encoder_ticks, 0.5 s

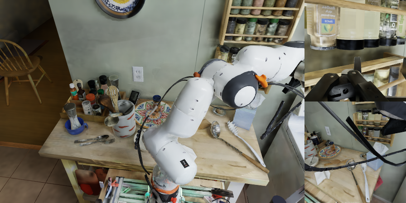R joints -49 24 -18 -86 84 76 -115, 523 -428 447, 77 62 -16, -63 77 -4, 54. Camera -499 -13 979, 76 11 -64, 14 -99 0
1487,2326,1843,1075,3005,2917,735,54

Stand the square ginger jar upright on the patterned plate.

1425,2593,1879,1485,3071,2900,901,54
